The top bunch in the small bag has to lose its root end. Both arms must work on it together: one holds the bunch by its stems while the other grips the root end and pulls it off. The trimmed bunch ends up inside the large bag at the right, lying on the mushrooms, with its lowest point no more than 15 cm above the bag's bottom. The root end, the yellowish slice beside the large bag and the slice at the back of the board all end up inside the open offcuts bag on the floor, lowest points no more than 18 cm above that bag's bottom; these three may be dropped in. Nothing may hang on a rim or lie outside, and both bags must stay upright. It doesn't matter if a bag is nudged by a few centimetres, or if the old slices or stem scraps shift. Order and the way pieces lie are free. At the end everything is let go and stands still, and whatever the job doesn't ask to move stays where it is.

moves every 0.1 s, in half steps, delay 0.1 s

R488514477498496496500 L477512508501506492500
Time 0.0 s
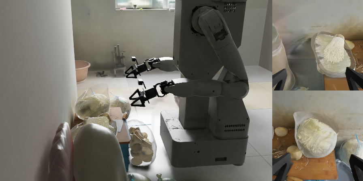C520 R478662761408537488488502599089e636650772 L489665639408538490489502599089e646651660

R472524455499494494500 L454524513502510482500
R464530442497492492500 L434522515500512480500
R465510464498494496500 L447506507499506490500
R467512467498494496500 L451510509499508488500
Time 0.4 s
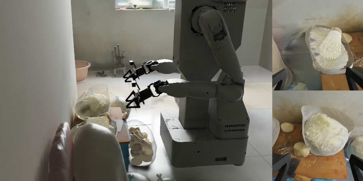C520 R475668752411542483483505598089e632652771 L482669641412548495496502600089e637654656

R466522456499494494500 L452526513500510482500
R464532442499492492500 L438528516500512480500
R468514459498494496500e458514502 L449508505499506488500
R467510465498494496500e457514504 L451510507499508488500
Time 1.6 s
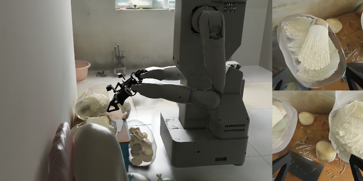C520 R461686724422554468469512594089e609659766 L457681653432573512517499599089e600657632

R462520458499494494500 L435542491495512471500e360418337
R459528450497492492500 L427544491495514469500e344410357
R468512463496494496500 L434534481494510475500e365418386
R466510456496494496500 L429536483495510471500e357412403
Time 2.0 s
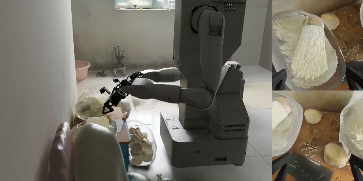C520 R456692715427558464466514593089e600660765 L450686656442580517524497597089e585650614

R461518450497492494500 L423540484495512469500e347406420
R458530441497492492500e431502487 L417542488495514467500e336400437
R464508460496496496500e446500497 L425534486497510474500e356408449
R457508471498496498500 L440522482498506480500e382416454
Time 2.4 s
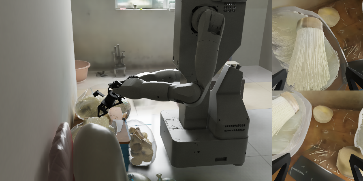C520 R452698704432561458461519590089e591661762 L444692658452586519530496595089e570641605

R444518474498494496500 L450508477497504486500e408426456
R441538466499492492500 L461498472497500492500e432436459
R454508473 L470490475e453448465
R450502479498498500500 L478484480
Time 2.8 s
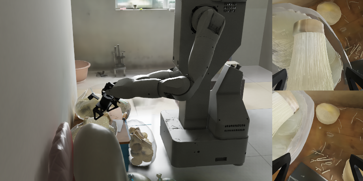C520 R444705700437564456459520589089e580660760 L439696658460590520533494594089e558632600

R440512476496496498500 L487488489
R436534475499496494500e416484495
R443510484e431486503 L502504502e482472480
R447496491498498502500 L502502504e478464476
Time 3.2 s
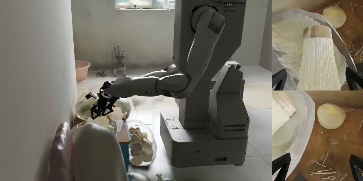C520 R437711694441565453457523587089e569658758 L437695656459589518532495595089e555628597

R450502501498498500500 L492490495
R458514498 L479480486
R462506496 Le482470482
R468498495498498500500 L513516507e482466478
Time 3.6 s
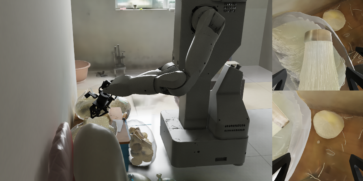C520 R429713694441566453456523587089e561656758 L436693655458589519531495595089e553624594

R475496493 L508506501
R473492491 L489490489
R475492491 L494492497
R479494490 L506506505e482470484
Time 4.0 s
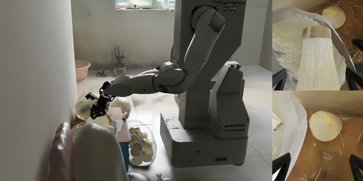C520 R426715694442566452455524586089e556655757 L436693655459589519531495595089e551621592

R479494490498498500500e472490503 L510510505e482466482
R483492492e475492508 L498496498
R482486498 L486486495
R483488508
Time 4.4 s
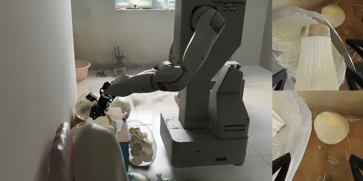C520 R425716690444566450454525585089e553653757 L436693655459589519531494595089e549618591

R487490505 L512512503
R490490501 L512512501
R490490501
R492490499
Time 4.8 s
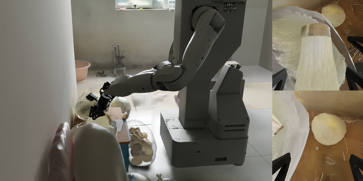C520 R424716691443566450454525585089e553653757 L437695655460590519532495595089e549617590

R496494500
hold
hold
hold
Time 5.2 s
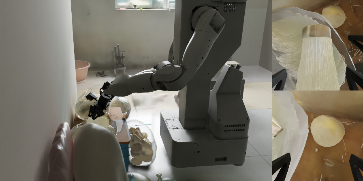C520 R423715691443566451454525585089e552653757 L437694655459589519531494595089e548617591

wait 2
R492528499 L493528505499500490500
R484558498 L487558511496498481500
R490550501 L486546515497498486500
R487536493 L489532529e467496525
R478532484 L490534519e470490519
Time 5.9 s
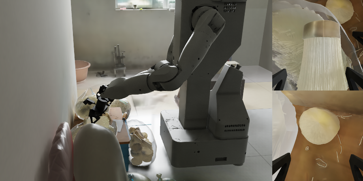C520 R421724694443566451456525586089e548651755 L436703656467593517530493595089e544618596

R466526478 L480536500
R460506474 L473530505
R457496469 L483520512500502502460
R459492468 L493512511498502502460
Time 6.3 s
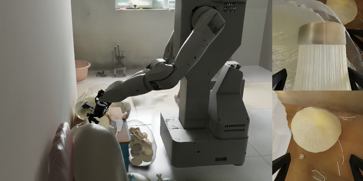C520 R415730691443566451456525586089e539646750 L433709657468593518529491595082e540617599

R472494475 L496506500496502502466e486486501
R482496480 L496504498498500502474e484480496
R484498480 L494502495498500502474
R488502479e467472485 L494502495498500502475
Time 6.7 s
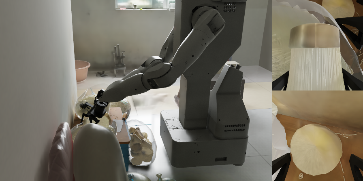C520 R409728688442565452456525586089e531640745 L433710659468593518530492595067e537616600

R490500477e469472485 L496502496
R490496479 L498504496
R490494477 L500504498e488484497
R490496475 Le486482497
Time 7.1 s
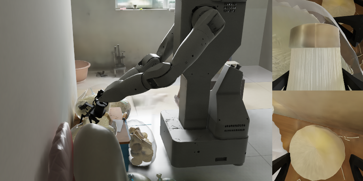C520 R407730687442566452456524586089e526635742 L433710658467593518530493595067e537615600

R492494475
R496490478498498500460
R498488480496498500460
R499494488498498500466
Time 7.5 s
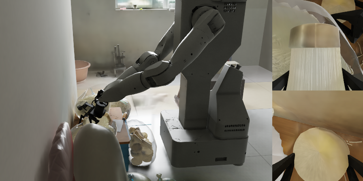C520 R406730685442566452456524586074e522631738 L433710658467593517530493595067e536613599

R501498490500498500468 Le492490497
R501498492500498500468 Le492490497
R501496492500500502468
R501498494
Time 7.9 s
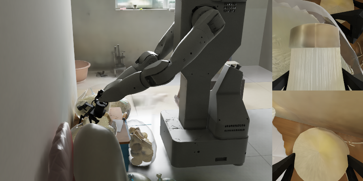C520 R406730684443566452456524586073e521630737 L433710658467593517530493595067e535612599

R500498496
hold
R504502496
R502500496
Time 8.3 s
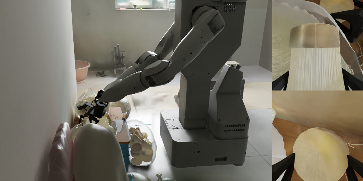C520 R405729684442566452456524586073e522630737 L433710658467593517530493595067e535612599

hold
R500498496
R500498498
R498496498
R498498498
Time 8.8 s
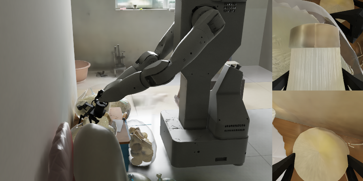C520 R405729684442566452456524586073e522630738 L433710658467593517530493595067e535612599

hold
R502502498
R504502498
R513474515 L502470502500502502490
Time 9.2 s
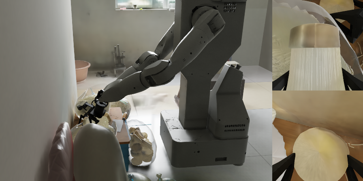C520 R405729684442566452456524586073e523631738 L433710658467593517530493595067e535612598

R519442530 L501440506502502504490
R542416542e613608616 L505410515505506507490
R563404557e622602621 L500388522509510509490
R554428558e597576596 L492416517507506509490
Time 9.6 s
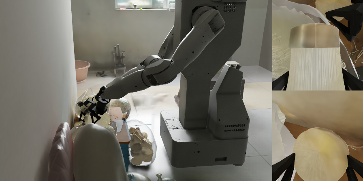C520 R408721683443565450454525585073e531640746 L435702659465592518533494594067e537610594

R544450545e569552569 L491456509506502505490
R528476539e542530544 L498488504
R509502531 L503494508
R497514528 L501492510
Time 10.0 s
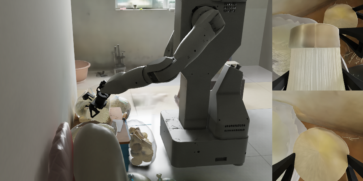C520 R415713686444565449453526585073e542648756 L434695659462590519534494594067e538607591

R490504521 L499490510
R490502519 L497490508
R490500519 L497490506
R492502515 L497492506
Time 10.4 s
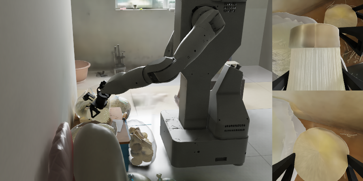C520 R416714687443566450454525585073e543649756 L434695660463591520534493594067e538607591

R495502510 L498494504
R497502508
R498500504
hold
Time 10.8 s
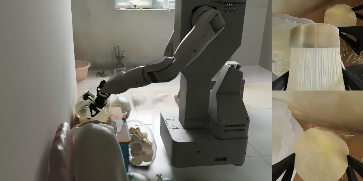C520 R415714688443566451455525586073e543649757 L434694661463590521535493594067e538606591

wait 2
R529496507 L502498504
R559490514 L503498506502504502490
R579492516 L505496511502504504490
R567514513 L503498506
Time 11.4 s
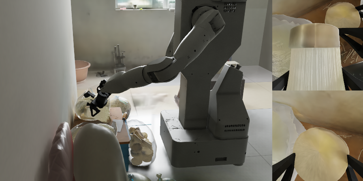C520 R419709690441564451455524586073e548651760 L434693663463590523535491593067e538606591

R567514513 L504500504499504506490e497488494
R569500515 L503500506501506506490e499488492
R573484513 L503494508501506508490
R557498512 L497492506501504508490
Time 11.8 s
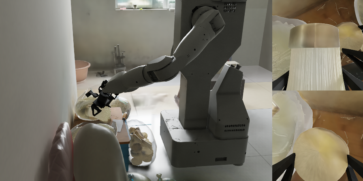C520 R432710693442565451455524586073e560656766 L436693665461589526538490592067e538605590

R558506518502498496490 L503494508501506508490
R568508525 L507496513501506508490
R574496528 L511496515501508508490
R554504520502500500490 L509502509499506506490
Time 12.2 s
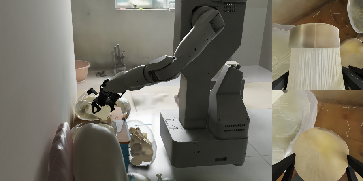C520 R442708696443566451454524586073e570658771 L436691668458586529542490590067e538605589

R558514522504498496490 L511504511501506506490
R563512529506498497490 L509502513503508508490
R569500533506496501490 L514500520503510510490
R550506525 L511504511499506508490
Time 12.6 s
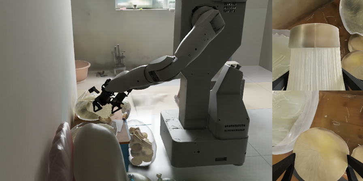C520 R453708701443567452454523586073e580659777 L437690672455583534546489588067e539605588

R553518532508498497490 L511504513501506508490e514514497
R560518538510498497490 L510502517503508508490e516516498
R566506539508498501490 L514500522505508511490
R549510531506498499490 L517508514501506506490
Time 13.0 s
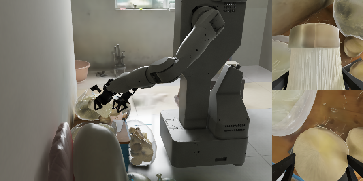C520 R463710707444569454453519586073e588659784 L438689675452579538551490586067e541606588

R555520534508498497490e536490544 L513504513501508508490
R558514538508498499490e539488550 L510502517503510510490
R564506543508496501490 L514500524505510513490
R551512531506498499490 L513504515503508508490
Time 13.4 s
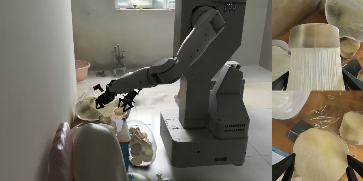C520 R473711714444571457452515587073e595657792 L440688679450575543555490583067e542607587

R555518532506498497490 L515508516503508508490
R559512534508498497490 L512508517503510510490
R566508539508496499490 L514508522505510513490
R547510535508498499490 L513508515503508508490e514518503
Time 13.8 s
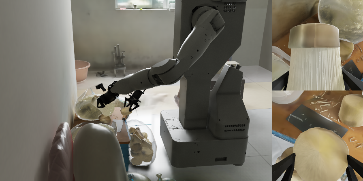C520 R483713720446574459451512587073e603655799 L442688683448571548560490579067e543608587

R551526531508498497490 L514510520503510510490e516522504
R555532532508498499490e530480537 L515512526505512513490
R553528528506498501490e528478539 L517516526507512513490
R549546529508498499490 L515516526507512515490
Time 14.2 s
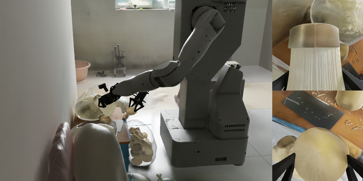C520 R491717727446576463451508587073e609651805 L444688687447565554566492575067e545611588

R548562521506498497490 L515514530507514515490
R543562512506498497490 L515514528505512513490
R535566510506498499490 L515514528505512513490
R528572503 L515512530507512515490
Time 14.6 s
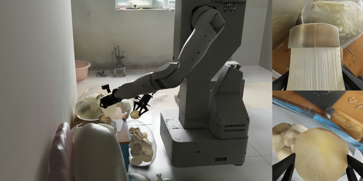C520 R499727731447577465450505587073e612649808 L446690692446557562572494569067e546613589

R524574502504498498490 L515516528507512515490e513528515
R518552500 L514514522505510511490e513526513
R513540495 L514516518503508508490
R507534493502498500490 L514516518503508508490
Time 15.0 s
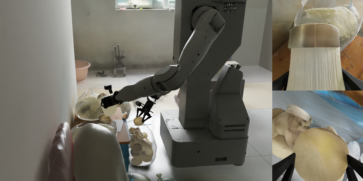C520 R504740733448579467450503586073e613650807 L448691696446550568577498564067e547616591

R508536497 L508508517503508508490
R511532495 L508506517503506506490
R511524495 L509508515501506506490
R509520495 L509508511501506506490
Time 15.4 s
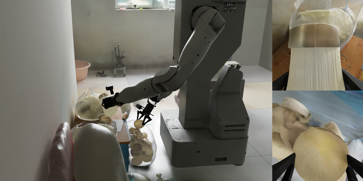C520 R505746733448579468450502586073e612651805 L448692699446546571579499561067e547618592

R505516494 L509508509502506504490
R505516494 L509508509
R507516495 L509508509500504504490
R510518497504498498490 L509508511499504506490
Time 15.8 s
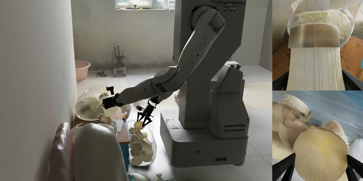C520 R505748733448579467450502586073e612651804 L449692700447544572581500559067e547618593

R510516497504498498518 L507508509e507512507
R510514499502498498518 L506506505
R508512501502500498516 L506506503
R506504499e507502491 L508508503
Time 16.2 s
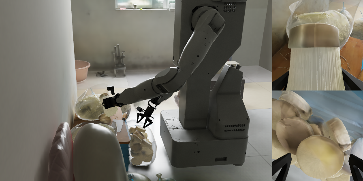C520 R506751733448579468449502586088e611652803 L449692701447543573581501558067e548619593

R504502496 L504506502
R507502495 L504504502
R509504495 L504502502
R506502499
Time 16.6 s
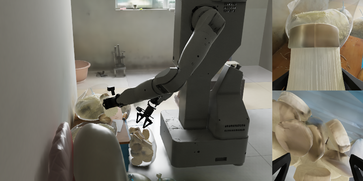C520 R505750733447579468449501586089e611652802 L450693701447543573581502558066e548620593

R504502498
hold
hold
hold
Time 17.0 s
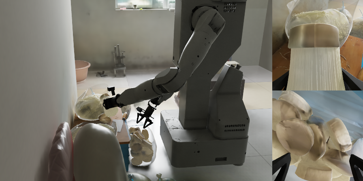C520 R506751732448579468449501586089e612652802 L450693701447543573582502558066e548620593

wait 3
R490454499492502497500
R482410498484504496500
R472380495480504498500
R474386503484504498500
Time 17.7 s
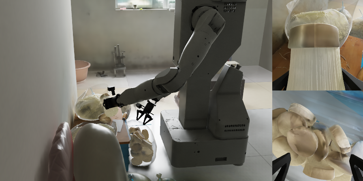C520 R505740731450578464451508587089e614651804 L450693701447543573582502558066e548620593

R470392501480504496500
R466394495478504496500
R456404496477506494500e494502495
R444408494473508493500e485508488
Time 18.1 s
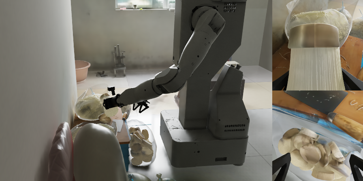C520 R497719731451574455454522586089e614649808 L450693701447543573582502558066e548620593

R429414491470508495500
R421420484468506495500
R405420486466508495500
R394422491464512494500
